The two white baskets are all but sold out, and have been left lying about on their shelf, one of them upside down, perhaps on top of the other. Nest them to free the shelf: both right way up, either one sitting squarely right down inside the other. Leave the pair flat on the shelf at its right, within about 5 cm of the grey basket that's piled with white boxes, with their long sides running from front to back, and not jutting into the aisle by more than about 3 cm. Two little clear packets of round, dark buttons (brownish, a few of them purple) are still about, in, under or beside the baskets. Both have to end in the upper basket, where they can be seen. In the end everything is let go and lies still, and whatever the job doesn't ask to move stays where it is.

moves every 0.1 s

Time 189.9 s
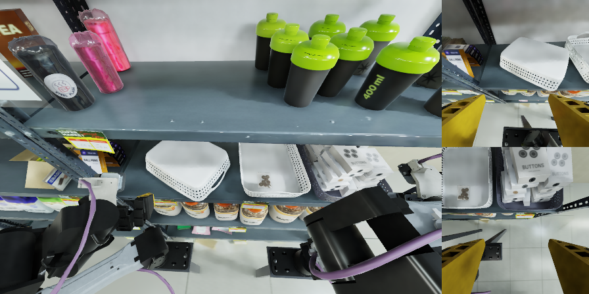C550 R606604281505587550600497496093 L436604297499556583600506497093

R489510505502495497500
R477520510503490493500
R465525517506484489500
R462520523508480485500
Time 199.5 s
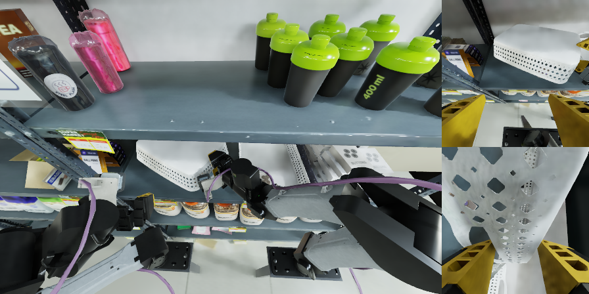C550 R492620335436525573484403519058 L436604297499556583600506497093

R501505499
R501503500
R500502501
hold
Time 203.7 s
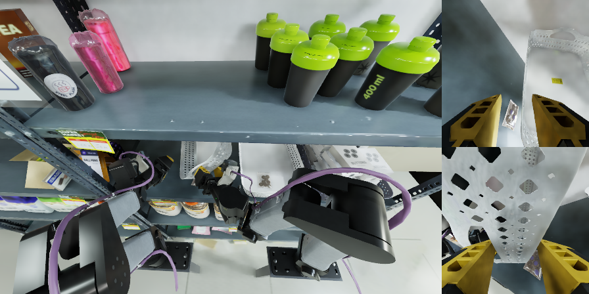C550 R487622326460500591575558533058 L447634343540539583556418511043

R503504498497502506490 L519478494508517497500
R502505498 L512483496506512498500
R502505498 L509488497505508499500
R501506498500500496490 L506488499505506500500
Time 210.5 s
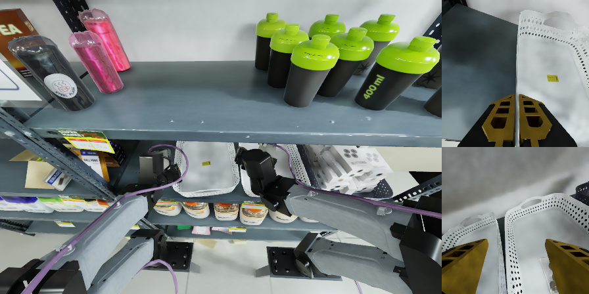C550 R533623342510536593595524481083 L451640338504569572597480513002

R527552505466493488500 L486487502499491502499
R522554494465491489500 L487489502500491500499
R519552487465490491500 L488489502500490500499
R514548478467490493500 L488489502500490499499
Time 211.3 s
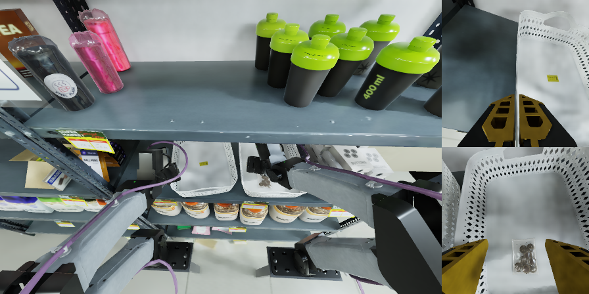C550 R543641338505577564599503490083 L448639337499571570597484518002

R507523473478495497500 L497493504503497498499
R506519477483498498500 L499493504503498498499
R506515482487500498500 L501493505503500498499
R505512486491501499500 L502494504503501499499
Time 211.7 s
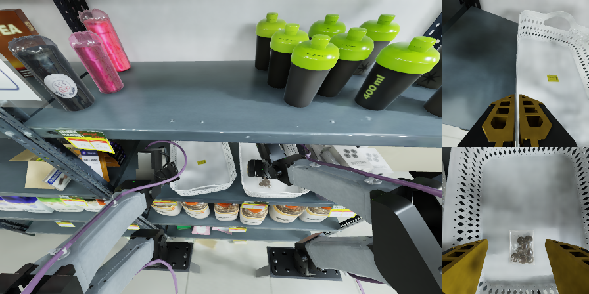C550 R544644334503583556600501494083 L447638338496571571596483522002

R505510488492501499500 L502496503
R505509490493502499500 L503497503
R505509490493502499500 L503498502
R505507492495502499500 L503498502
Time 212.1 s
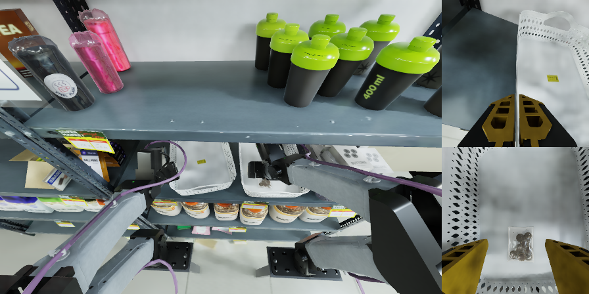C550 R544645333503585552600499494083 L447638338496570571596483522002

R503505494497502499500 L503498502
R502502497 L503498502
R501501498 L503499502
L502499501
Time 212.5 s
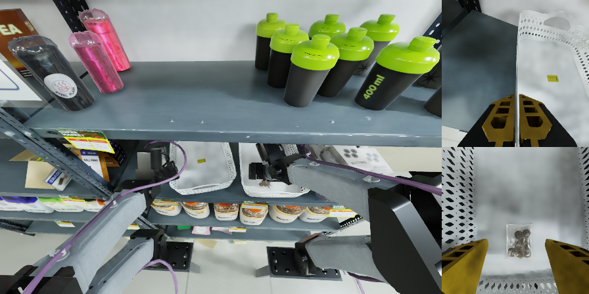C550 R545646332504586550600499494083 L447637338497569572596483521002

hold
hold
hold
hold
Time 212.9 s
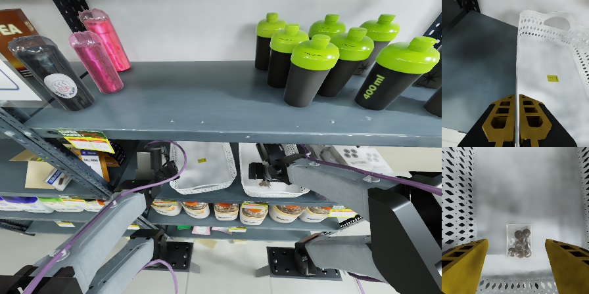C550 R545646331504586550600499493083 L447637339497569572596482521002

hold
hold
R501511501
R501519501
R501521500
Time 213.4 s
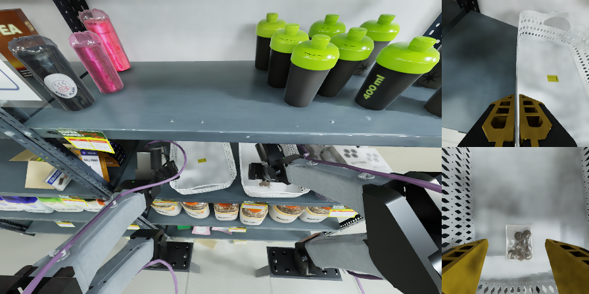C550 R545648332505587550600499492083 L447637339498569572596482520002

R501522499
R500518501
R500516502
R500515501
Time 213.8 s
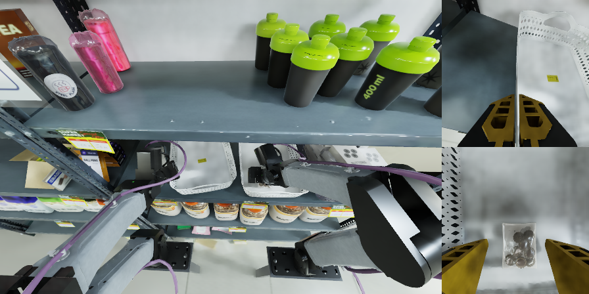C550 R545654331505587549600498492083 L447637339498569572596482520002

R500510501
R500510501
R501510500
R501513499
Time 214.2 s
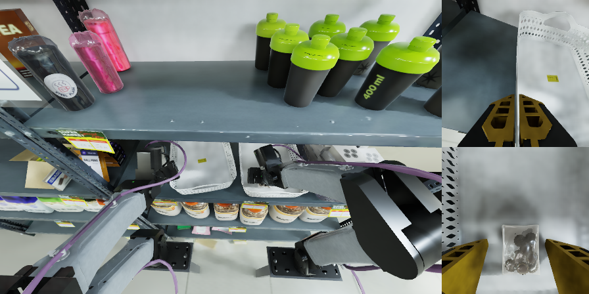C550 R545655332505586551600499492083 L447637339498569572596482520002

R501514498
R501513497
R503513494
R503513491497499499500
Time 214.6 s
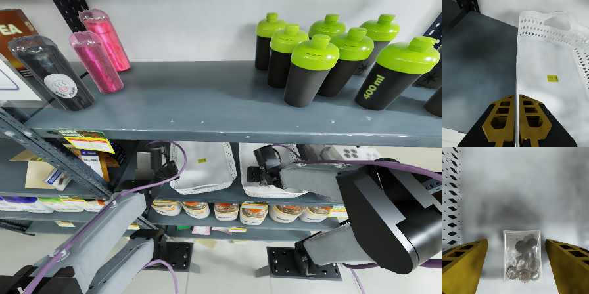C550 R544656334505584553600500492083 L447637339498569572596482520002

R503513490496499500495
R502513489496499500495
R502513489496499500490
R502513489495499500490
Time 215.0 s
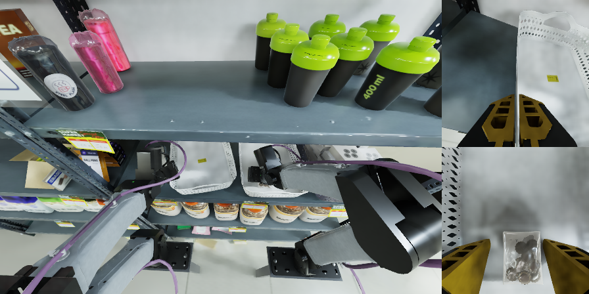C550 R544656335505584555600500491073 L447637339498569572596482520002

R501513488495498500490
R501513488494498500490
R501513487494498500490
R502513487494499499490
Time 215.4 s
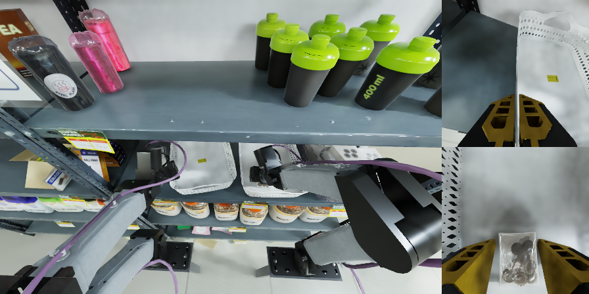C550 R545656335505583555600500491059 L447637339498569572596482520002

R502513486494498499490
R502513486494498499490
R501513486493498499490
R501513486493498499490
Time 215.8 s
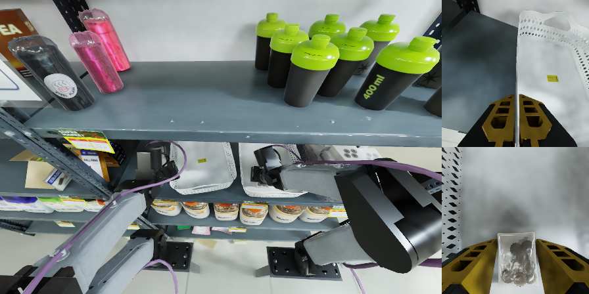C550 R545656335505583556600500491054 L447637339498569572596482520002

R501513486493498499495
R501513486493498499495
R502513486493498499495
R502513486493498499505
R501513486493498499500
R501513486493498499500
R501513486493498499500
R501513486493498499500
R501513486493498499500
R502513486493498499500
R500496491497499500500
R499479496501500500500
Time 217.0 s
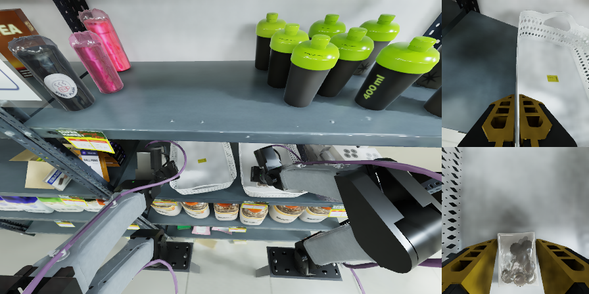C550 R545656335505583556600500491054 L447637339498569572596482520002

R494463506509499500500
R490447518518499500500
R484435531527498500500
R484427540532499500500
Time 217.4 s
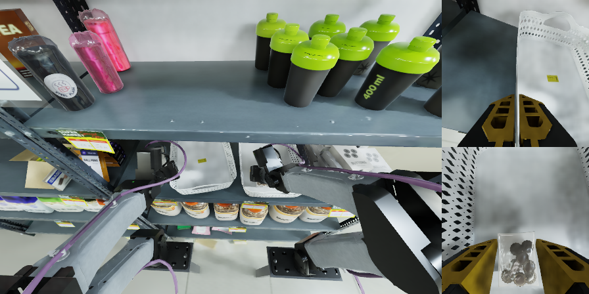C550 R543649335505579561600499493054 L447637339498569572596482520002

R482422547536499500500
R481417552538498501500
R473422555539496503500
R467427557539494505500
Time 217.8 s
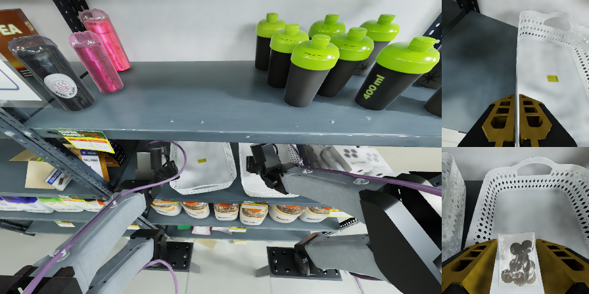C550 R538639345503563578600499497054 L447637339498569572596482520002

R462434552535489508500
R460441546530484511500
R458440535527480513500
R453440527525476514500
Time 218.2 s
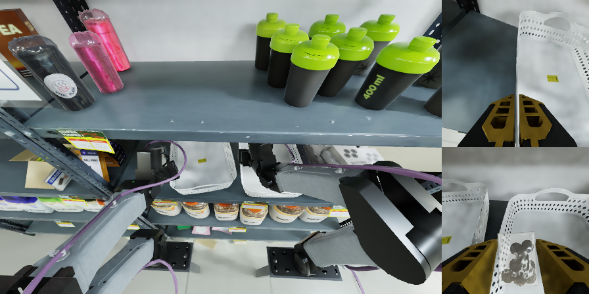C550 R529634353488549586599504512054 L447637339498569572596482520002

R450438522526476510500
R448438519528476506500
R437441512528479503500
R426441505528481502500
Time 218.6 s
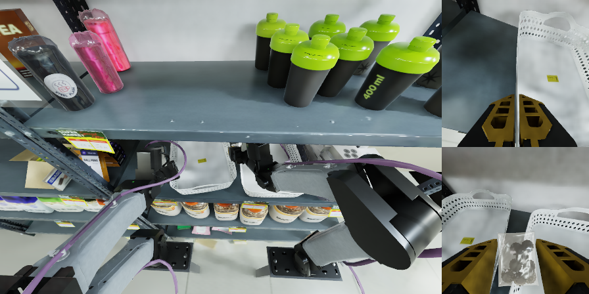C550 R519630356472540587596504529054 L447637339498569572596482520002

R422442492527485504500
R419442480525486509500 L505500501
R417449471516485511500 L511497503502504496499
R432461473507491508500 L509497503502503497499
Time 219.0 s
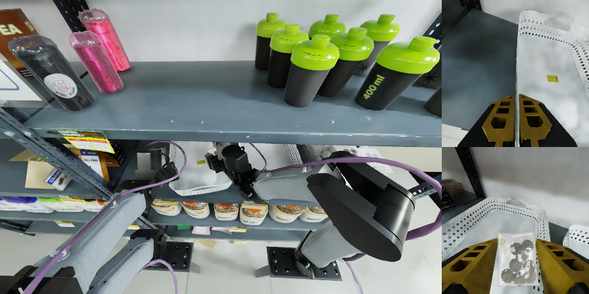C550 R495627349456530585588496547054 L446638338496570571596484522002

R463475490498500504500 L503497503
R480490499490504499500 L499497503
R492512502484505495500 L498498503
R496527501481505492500 L498498502
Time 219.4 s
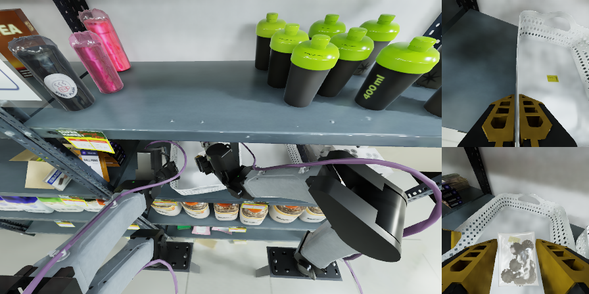C550 R486628345456541580587498549054 L447638338498569572596482520002

R499533500481505492500 L498499501
R498532500482504493500 L498500500
R496522501485503496500
R492515502487502498500 L498501500
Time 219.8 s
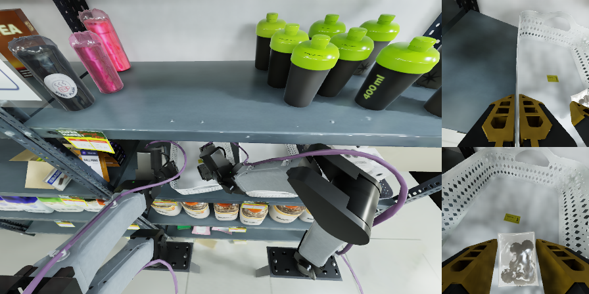C550 R488643342465563570589497546054 L447637338498569572596482520002

R491509503489502499500
R491506504491502500500
R491498506495501502500
R492491507498501503500
